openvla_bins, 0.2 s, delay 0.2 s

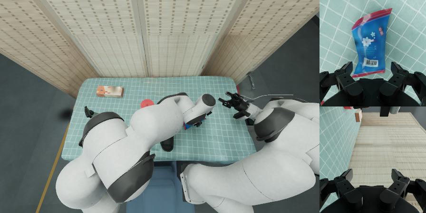R 441 -72 761, -82 -53 23, 0 -39 -92, 85. L 233 93 811, 1 38 92, 45 82 -34, 85. Camera 876, -1 -38 -92

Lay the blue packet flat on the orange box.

128 128 128 128 128 128 255 127 132 134 128 128 128 255
